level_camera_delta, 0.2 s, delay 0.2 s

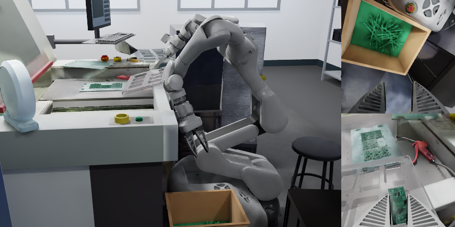R -87 474 2194, -63 76 13, 21 1 98, 30. L 139 695 1396, 39 89 -24, 83 -23 50, 49. Camera 599, 0 34 94, 100 0 0

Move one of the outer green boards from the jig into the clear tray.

R508516501500500498488 L500500500500500500501
